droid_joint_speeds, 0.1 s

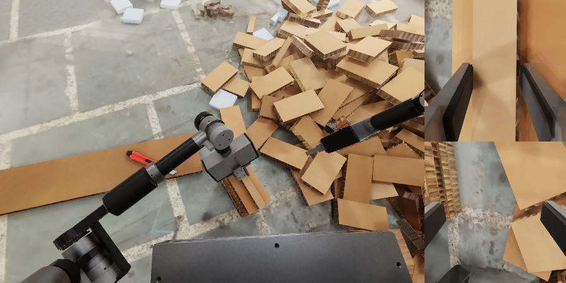R joints 121 -76 -103 -86 43 108 -1, 440 -220 234, -1 37 -93, 37 -86 -35, 61. L joints -110 -92 145 -83 -42 84 101, 384 13 158, -25 -42 -88, -42 86 -29, 28. Camera 230 137 822, 40 -4 -92, -5 -100 2

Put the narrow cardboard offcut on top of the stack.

[0.00, 0.00, 0.00, 0.00, 0.00, 0.00, 0.00, 0.26, 0.01, -0.01, -0.01, 0.00, 0.02, 0.01, -0.03, 0.46]
